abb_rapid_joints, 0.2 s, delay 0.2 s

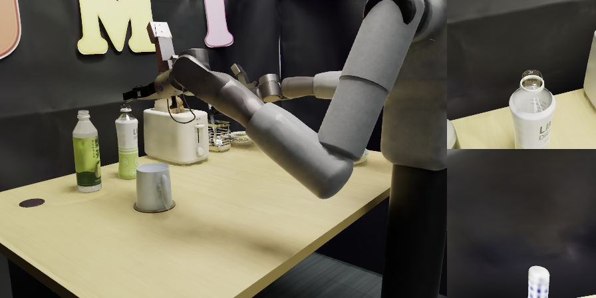R joints 54 1 -13 -31 31 17 -1, 787 -151 129, 90 20 -39, 4 -92 -38, 11. L joints -9 27 -14 -107 -16 44 -27, 573 343 249, 93 -25 -28, -27 -96 -2, 70. Camera -284 1019 377, 64 -73 -24, -76 -65 -1
T_ROB_R: MoveAbsJ [54.1,1.4,-13.2,-31.4,30.8,17.5,-1.4], vmax, fine, tool0;
T_ROB_R: g_MoveTo 11.5;
T_ROB_L: MoveAbsJ [-8.6,27.0,-14.3,-106.8,-16.1,44.3,-26.9], vmax, fine, tool0;
T_ROB_L: g_MoveTo 70.2;

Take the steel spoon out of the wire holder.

T_ROB_R: MoveAbsJ [51.2,6.0,-17.3,-48.7,30.6,23.4,-1.0], vmax, fine, tool0;
T_ROB_R: g_MoveTo 0.0;
